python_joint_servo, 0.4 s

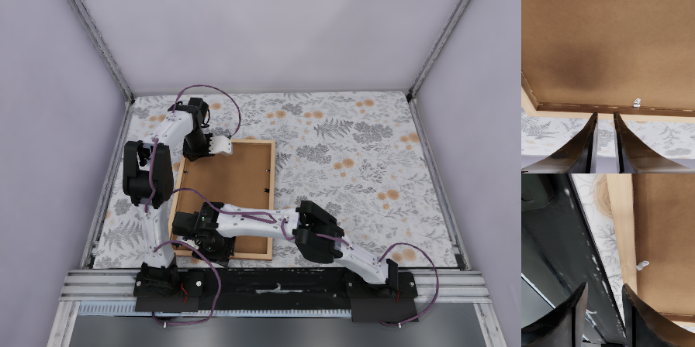R joints 78 137 120 -69 -7 1, 66 137 47, -13 8 -99, 97 -21 -15, 34. L joints -9 121 96 -61 2 81, 415 271 53, 5 -4 -100, -100 0 -5, 14. Camera -158 19 959, 49 2 -87, 1 -100 -2
right.servo_j([1.354, 2.392, 2.090, -1.205, -0.120, 0.026])
right.gripper.move(0.034)
left.servo_j([-0.160, 2.114, 1.672, -1.065, 0.028, 1.418])
left.gripper.move(0.014)

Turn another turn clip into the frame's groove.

right.servo_j([1.286, 2.381, 2.106, -1.284, 0.001, 0.279])
right.gripper.move(0.027)
left.servo_j([-0.206, 2.193, 1.868, -1.133, 0.106, 1.249])
